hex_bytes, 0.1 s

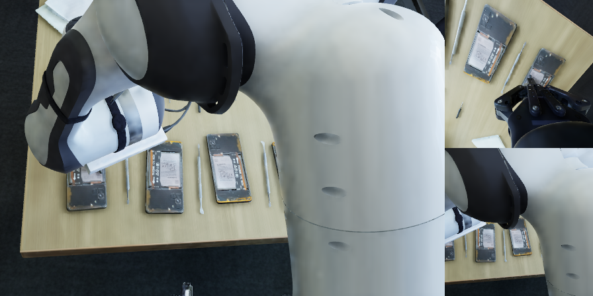R -80 830 496, 0 100 0, -83 0 -56, 4. Camera 850, 16 82 55, 98 -19 0

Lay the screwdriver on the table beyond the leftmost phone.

78C7C07B28057FD6A6FF9
